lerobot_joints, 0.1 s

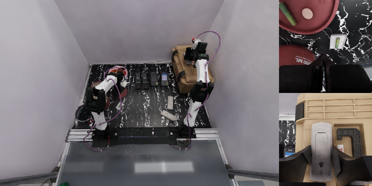R joints -12 125 128 -36 -12 -6, 592 -392 243, 84 3 -54, 4 -100 0, 49. L joints -17 108 83 -68 -1 15, 291 227 71, -3 2 -100, -52 -85 0, 0. Camera -179 32 952, 50 0 -86, -1 -100 0
{"right_j1.pos": -11.5, "right_j2.pos": 125.1, "right_j3.pos": 128.3, "right_j4.pos": -36.1, "right_j5.pos": -12.4, "right_j6.pos": -5.8, "right_grip.pos": 53, "left_j1.pos": -17.3, "left_j2.pos": 108.0, "left_j3.pos": 83.0, "left_j4.pos": -67.9, "left_j5.pos": -1.1, "left_j6.pos": 14.9, "left_grip.pos": 0}

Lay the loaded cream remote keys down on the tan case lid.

{"right_j1.pos": -12.1, "right_j2.pos": 123.3, "right_j3.pos": 125.8, "right_j4.pos": -32.4, "right_j5.pos": -13.8, "right_j6.pos": -5.5, "right_grip.pos": 5, "left_j1.pos": -17.3, "left_j2.pos": 108.0, "left_j3.pos": 83.0, "left_j4.pos": -67.9, "left_j5.pos": -1.1, "left_j6.pos": 14.9, "left_grip.pos": 0}
